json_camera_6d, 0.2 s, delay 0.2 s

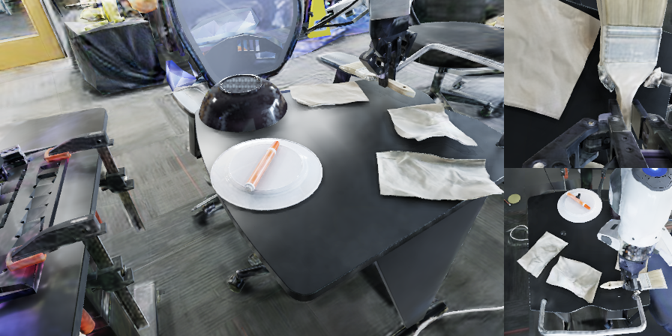R 303 -200 719, 26 68 68, 85 -50 17, 17. Camera 350, -7 -78 -63
{"arm": {"position": [0.303, -0.200, 0.719], "rotation": [-0.458, -0.538, 0.708, 0.851, -0.496, 0.173], "gripper": 0.017}}

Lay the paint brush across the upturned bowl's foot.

{"arm": {"position": [0.291, -0.209, 0.705], "rotation": [-0.457, -0.534, 0.712, 0.854, -0.486, 0.184], "gripper": 0.000}}
